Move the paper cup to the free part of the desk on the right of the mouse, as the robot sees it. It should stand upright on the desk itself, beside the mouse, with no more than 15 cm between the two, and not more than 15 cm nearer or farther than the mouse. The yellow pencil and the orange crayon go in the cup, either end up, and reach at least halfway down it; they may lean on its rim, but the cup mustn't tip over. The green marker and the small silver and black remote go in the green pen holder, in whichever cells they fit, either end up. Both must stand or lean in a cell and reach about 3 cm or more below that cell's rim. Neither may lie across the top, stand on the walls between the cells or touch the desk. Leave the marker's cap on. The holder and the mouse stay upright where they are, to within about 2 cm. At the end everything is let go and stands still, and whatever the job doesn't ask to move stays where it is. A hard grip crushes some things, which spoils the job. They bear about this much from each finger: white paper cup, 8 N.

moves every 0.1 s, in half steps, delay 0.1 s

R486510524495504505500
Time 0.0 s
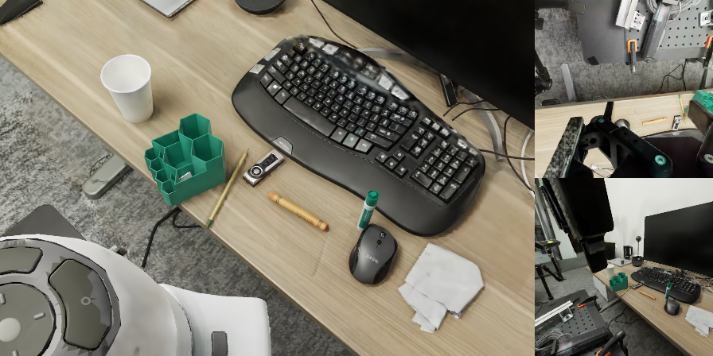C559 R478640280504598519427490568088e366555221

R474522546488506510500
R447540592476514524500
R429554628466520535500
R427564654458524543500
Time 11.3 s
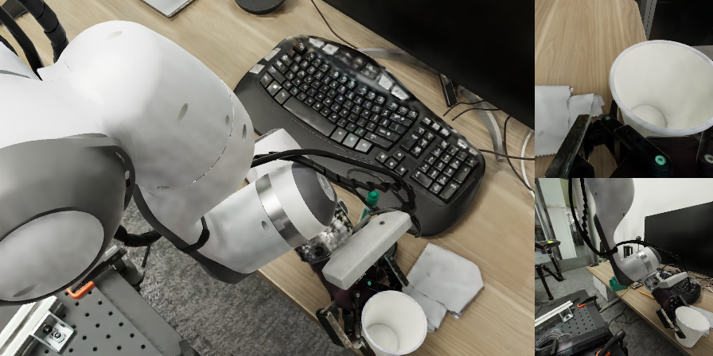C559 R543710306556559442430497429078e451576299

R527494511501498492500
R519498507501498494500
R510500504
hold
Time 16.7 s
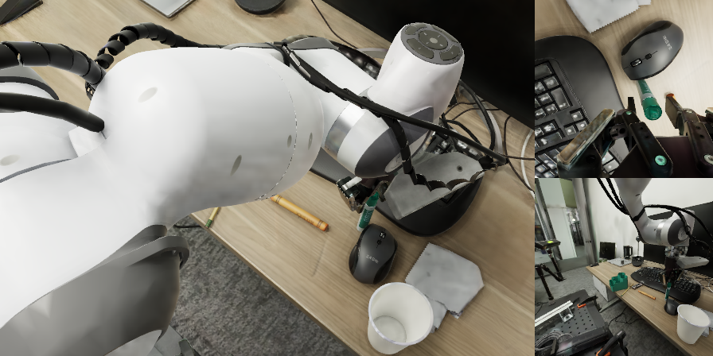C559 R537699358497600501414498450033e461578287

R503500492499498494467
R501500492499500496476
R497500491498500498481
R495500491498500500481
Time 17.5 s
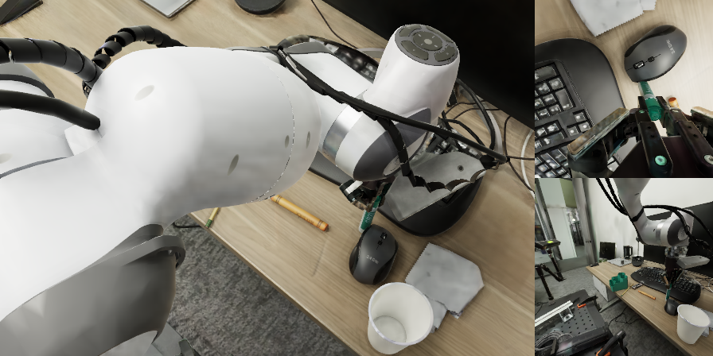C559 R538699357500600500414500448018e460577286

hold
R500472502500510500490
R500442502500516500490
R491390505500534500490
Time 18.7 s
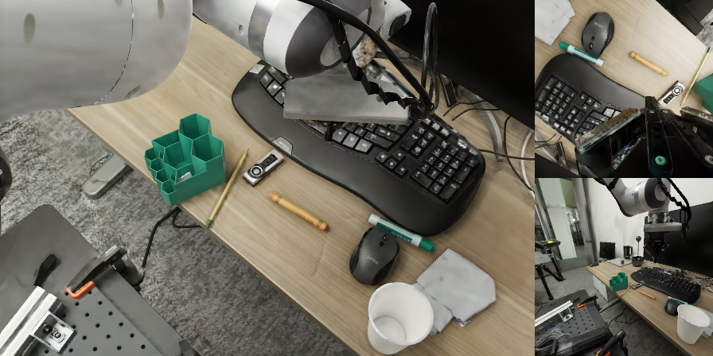C559 R513666369502600499401502511000e440557284

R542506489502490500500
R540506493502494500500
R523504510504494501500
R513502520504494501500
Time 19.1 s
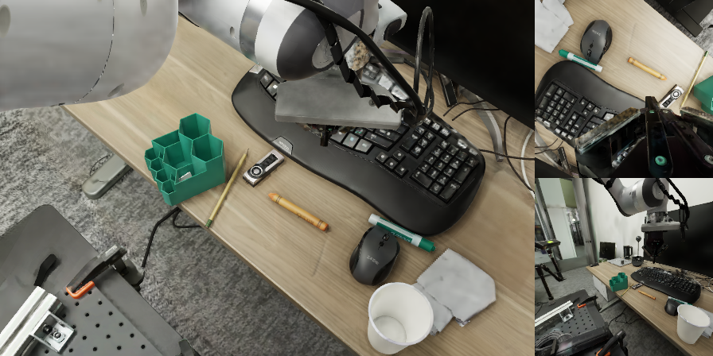C559 R517666364502600498400503509000e439556284

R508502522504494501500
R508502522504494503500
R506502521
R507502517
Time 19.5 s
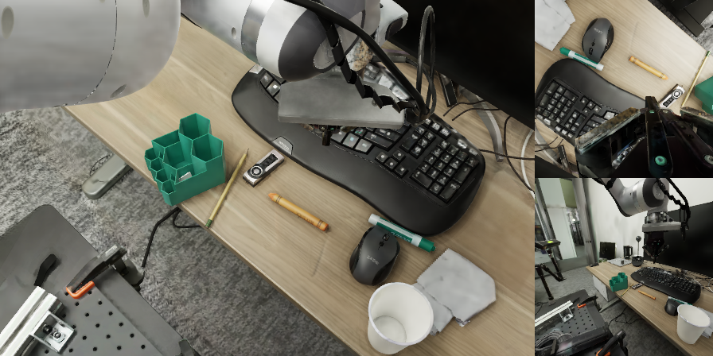C559 R517666366503600499400503507000e439557284

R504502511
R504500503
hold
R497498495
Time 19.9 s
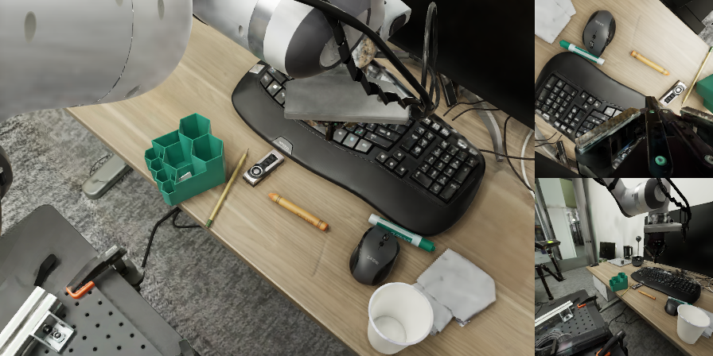C559 R519667368502600500400502506000e441558285

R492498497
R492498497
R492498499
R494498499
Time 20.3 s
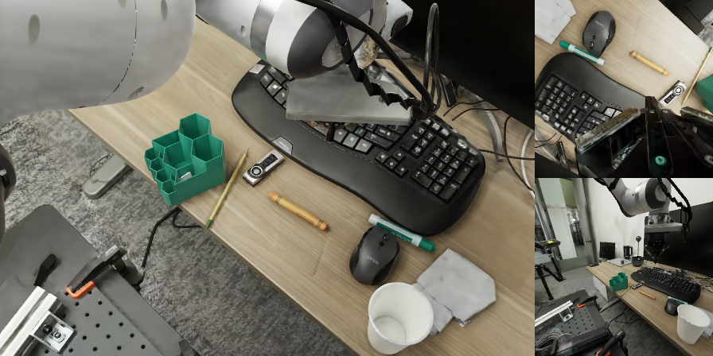C559 R518667367502600500400502506000e441558285

R496498497
R498496498
R498496498
R498496498
R518508491498516500527
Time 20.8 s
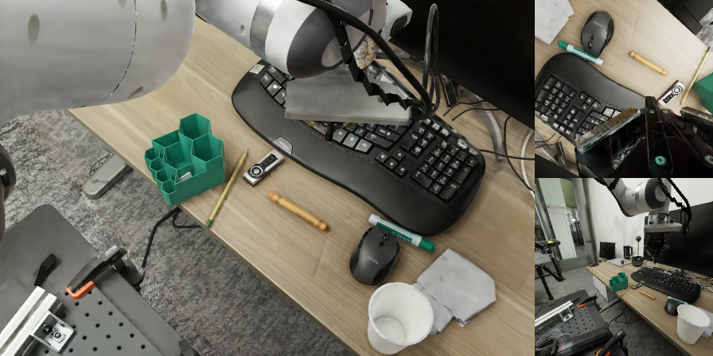C559 R518667367501600500400501506000e441558285

R536520482496530499527
R562536472494556501524
R580552469491574505515
R588562473491588507506
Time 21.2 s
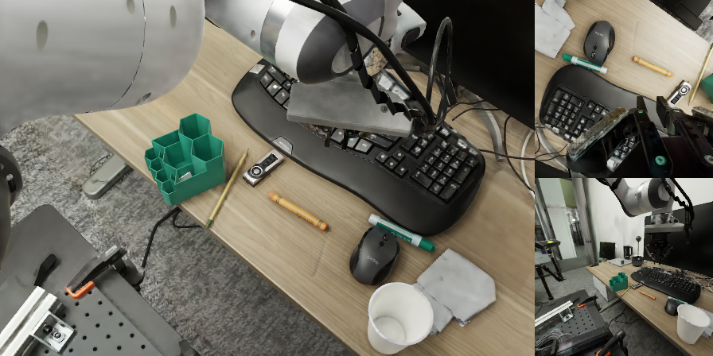C559 R523668363500600498403500526026e444560285

R589566481493592507500
R586564486493594507500
R581560490493596507500
R579556491492596509500
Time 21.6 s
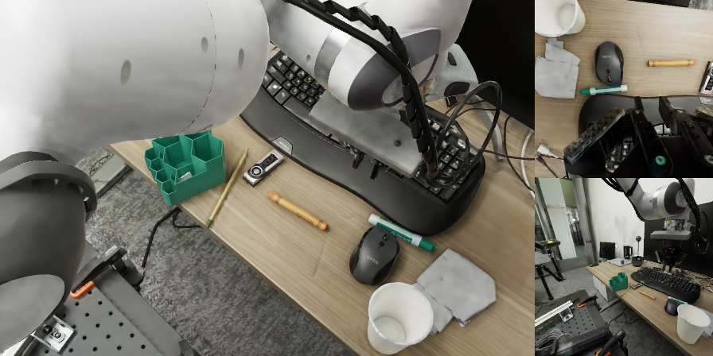C559 R535676357493600497425497566026e451568288

R579554491492596509500
R579554489492596509500
R579554489494598509500
R579558487497598508500
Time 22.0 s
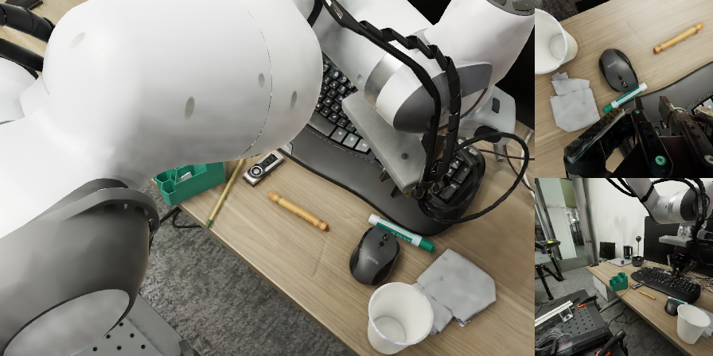C559 R544682354486599500463495593026e458578291

R580558485497598508500
R580562481498598510500
R581564479498596510500
R585570478500596510500
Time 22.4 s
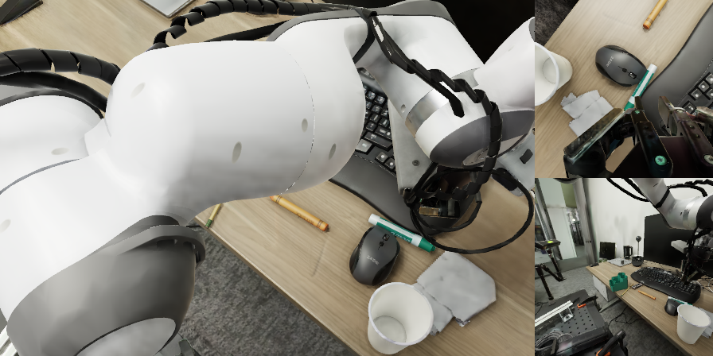C559 R555689351483598508510494599026e465588290

R587576479501598508500
R576584483503590507500
R565590489501580504500
R545572500500554502500
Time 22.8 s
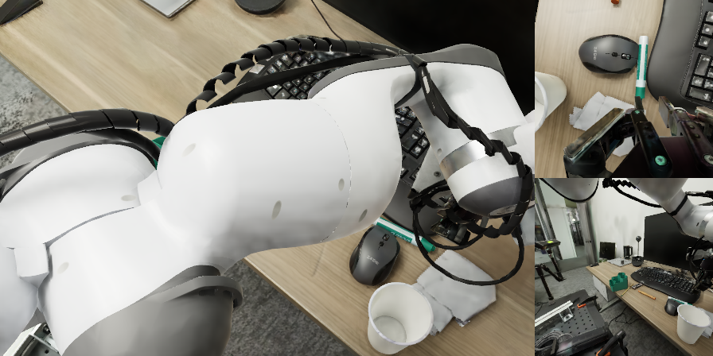C559 R564698347483597518552493585026e470597288

R528550505498534500500
R519528509496518497500
R515514509497512495500
R513510506497510495500
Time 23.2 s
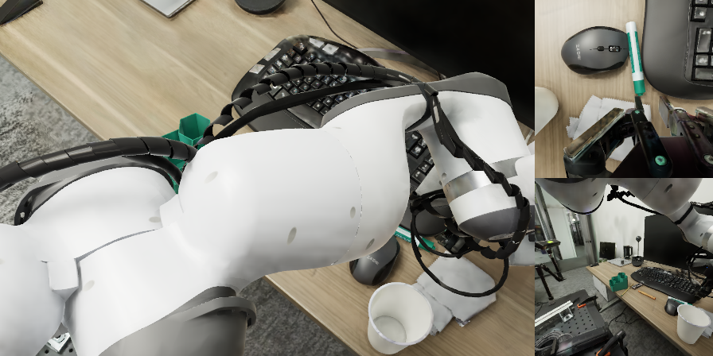C559 R567702347484596521561493579026e472602288

R510514504496508497500
R506516503496506497500
R504514501
R504510499
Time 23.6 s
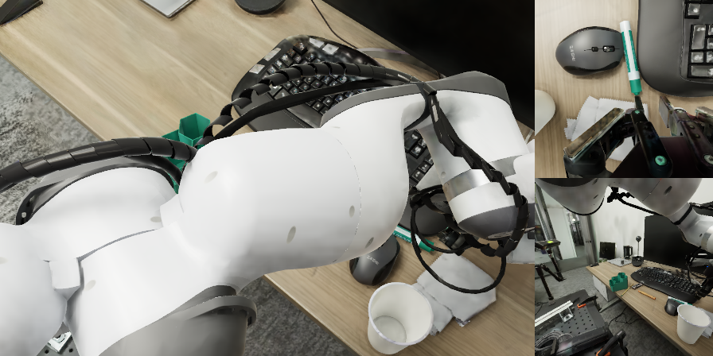C559 R568703348486597521564493577026e472603288

R502504498
hold
R501496496
R500498498
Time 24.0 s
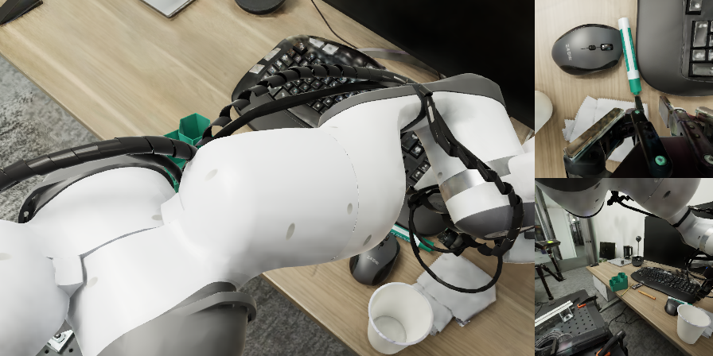C559 R568704348486597520564493576026e472604289

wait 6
R491518494500500502500
R483538491499500504500
R481556491
R481564491499500504500
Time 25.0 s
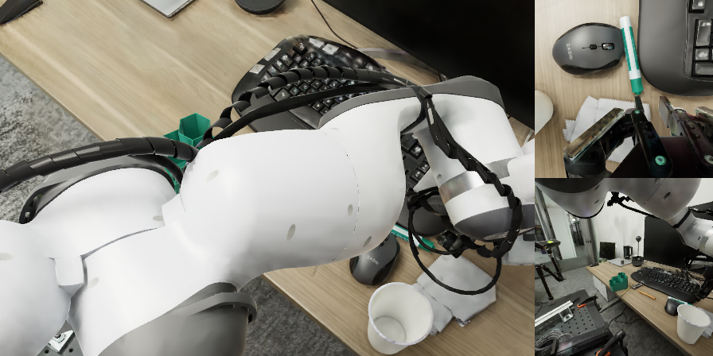C559 R567707347485597519564495576026e472605289

R487556496
R490544500
R493534503
R497526508
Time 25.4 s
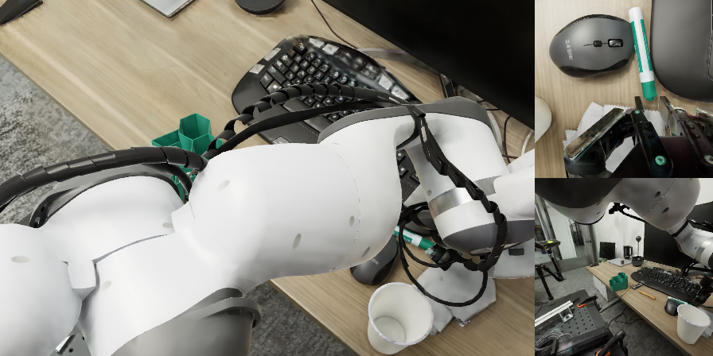C559 R565715346484597518565497576026e472608289

R497522508
R499518508
R501512508
R501508508
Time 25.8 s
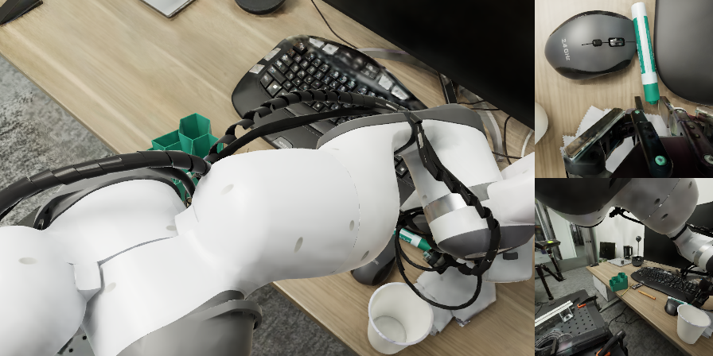C559 R565718346484597518565497576026e472609289

R497504504
R496504499
R490504496
R483504493
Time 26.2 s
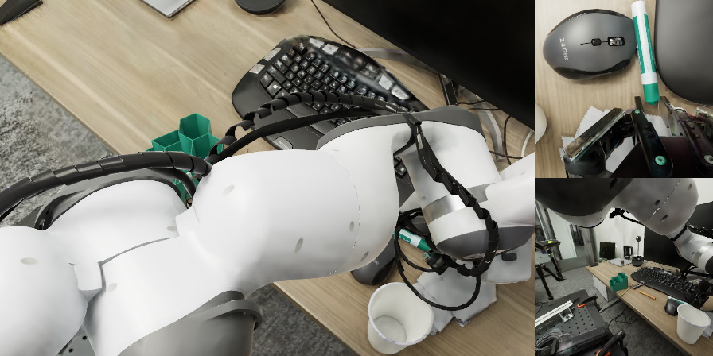C559 R565718346484597518565496576026e472609289

R478502498
R475496504
R475496506
R474494508
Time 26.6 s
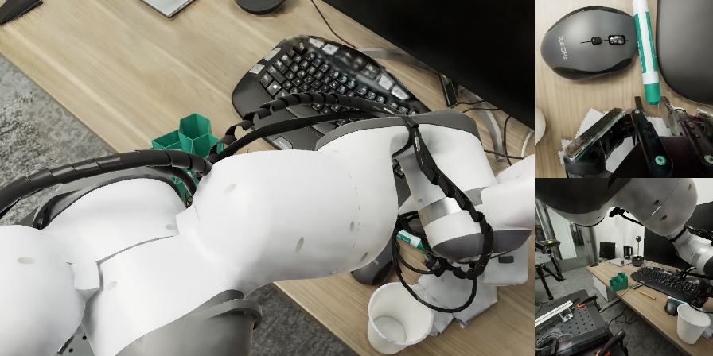C559 R564719346485597518566496575026e472608290

R477494506
R479494503
R482494501504496503473
R484494501504496503473
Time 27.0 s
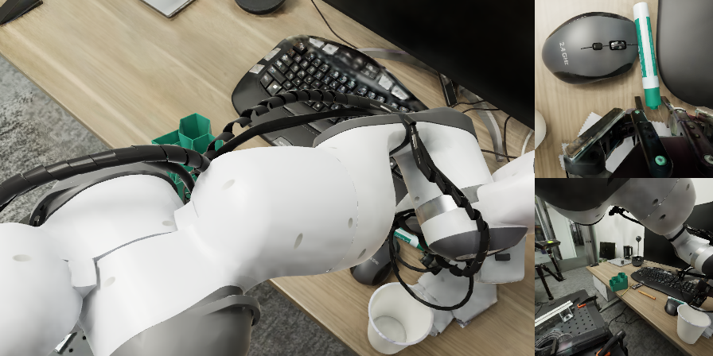C559 R564719346485597518565496576023e472608290

R484496501504496503476
R486496500504498503482
R488496498502498500482
R492496497502500500482
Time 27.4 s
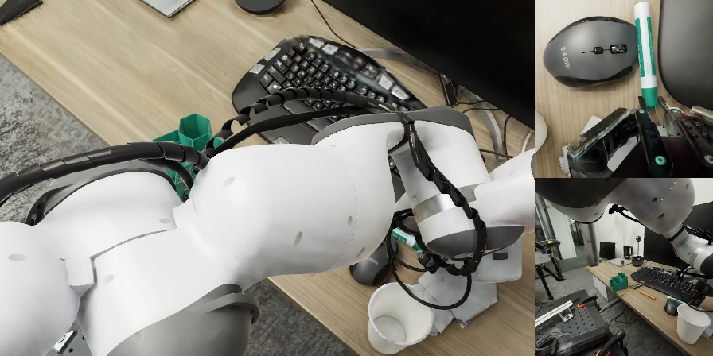C559 R562719347484597519564496576018e472606290

R496496497
hold
hold
hold
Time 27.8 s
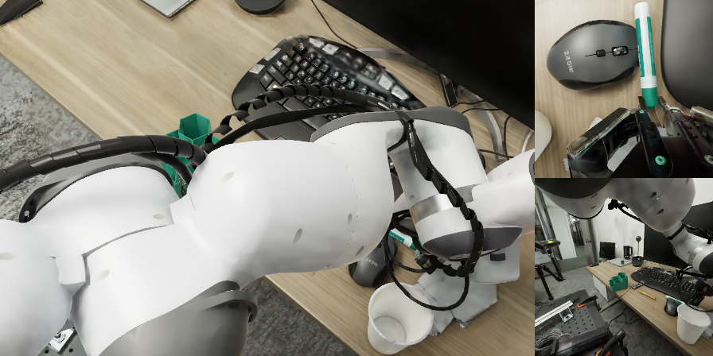C559 R561718346484597519564496576018e471605290

R504504501
R504504501
R504504501
R502504500
R502504500
R502504502
R502502502
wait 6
R502502500500500500514
R502502500500500500507
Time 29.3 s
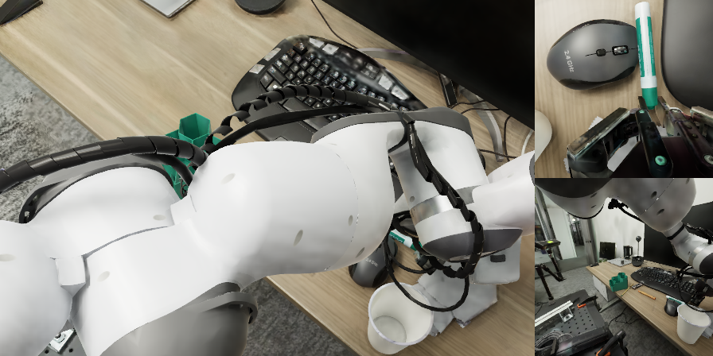C559 R561719346484597519564495576018e471604289

R502502500500500500507
hold
hold
hold
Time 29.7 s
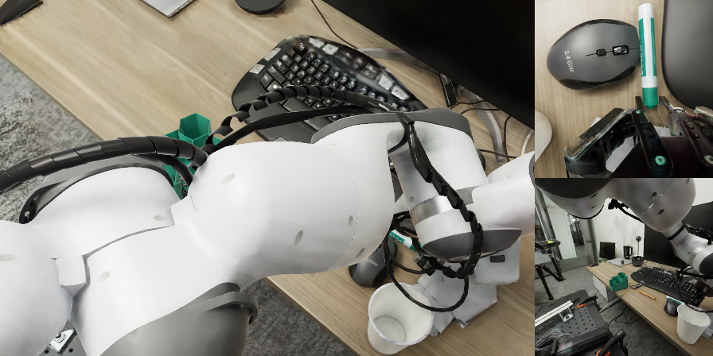C559 R561719346484597519564495576025e471605289

hold
hold
hold
hold
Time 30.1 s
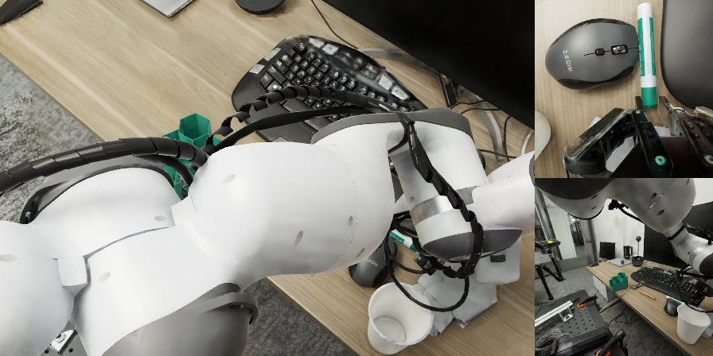C559 R562719346484597519564495576025e472605289

R498502502500496502500
R493504505498494502500
R486506508497492504500
R482508509495490503500
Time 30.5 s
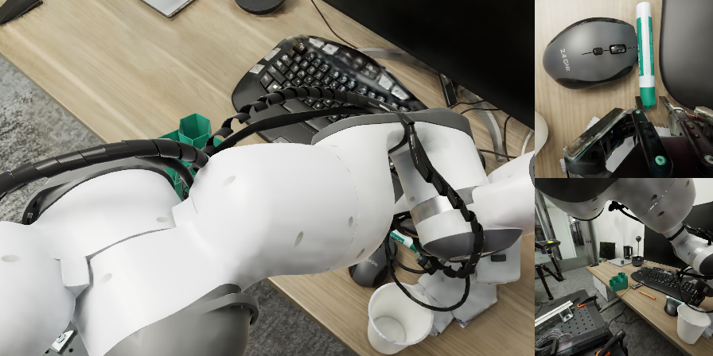C559 R562719347484597520564495577025e472606290

R483506505495490503500
R487506502495492503500
R487506502495494503500
R487506502495496503500
